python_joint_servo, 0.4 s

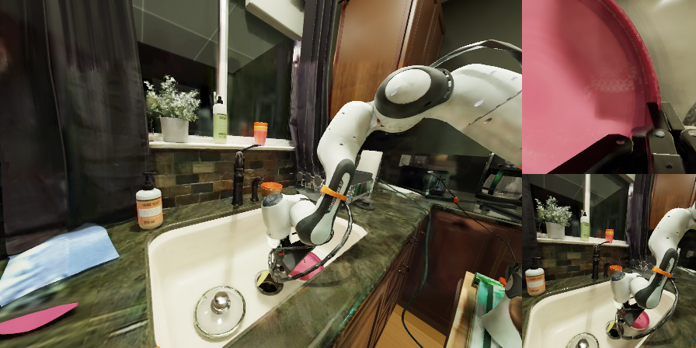R joints 11 50 14 -111 -52 144 63, 494 198 -199, 1 -31 -95, -7 95 -31, 3. Camera 118 598 305, 81 -54 -21, -54 -84 6
arm.servo_j([0.189, 0.874, 0.239, -1.943, -0.913, 2.508, 1.098])
arm.gripper.move(0.003)

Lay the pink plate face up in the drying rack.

arm.servo_j([0.123, 0.663, 0.290, -2.104, -0.852, 2.478, 1.011])
arm.gripper.move(0.000)
